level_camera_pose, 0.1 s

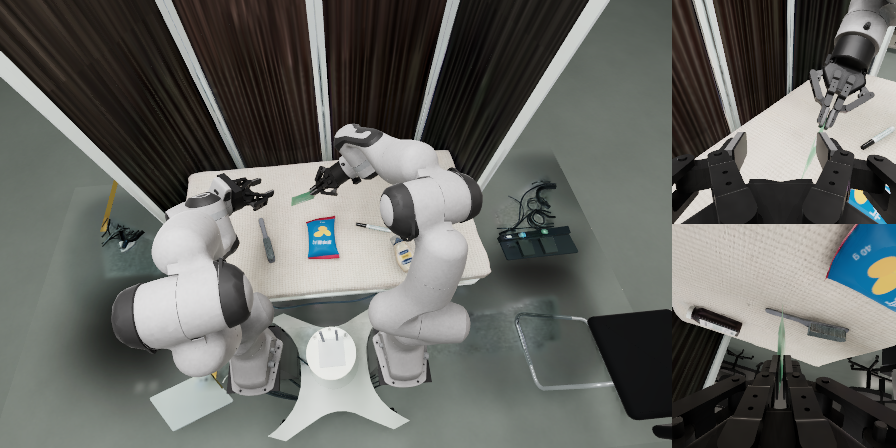R -104 1046 690, -77 60 -20, 40 22 -89, 4. L -267 948 641, 64 42 64, 71 1 -71, 60. Camera 1235, -2 89 46, 100 2 0
R474761423423560480540522411004 L433737410564542564571501429060

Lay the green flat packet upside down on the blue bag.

R477763419420557484543537418000 L433737410564543564571500429071
